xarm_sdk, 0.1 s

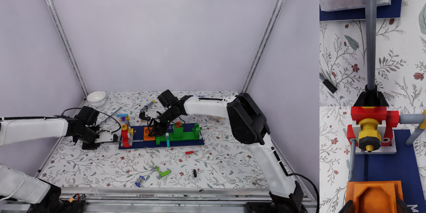R 334 70 78, -4 69 -72, 100 7 1, 50. L 283 320 51, 40 -5 -92, -92 -4 -40, 13. Camera -173 6 660, 77 2 -64, 1 -100 -2
right.set_servo_cartesian([333.8, 69.5, 77.6, 179.0, -43.9, 94.5])
right.set_gripper_position(473)
left.set_servo_cartesian([282.5, 319.5, 51.1, -156.6, -3.4, -89.0])
left.set_gripper_position(119)

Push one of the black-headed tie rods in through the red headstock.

right.set_servo_cartesian([335.0, 68.5, 71.3, 179.4, -43.3, 93.9])
right.set_gripper_position(68)
left.set_servo_cartesian([295.0, 319.7, 54.0, -154.5, -3.9, -87.6])
left.set_gripper_position(0)
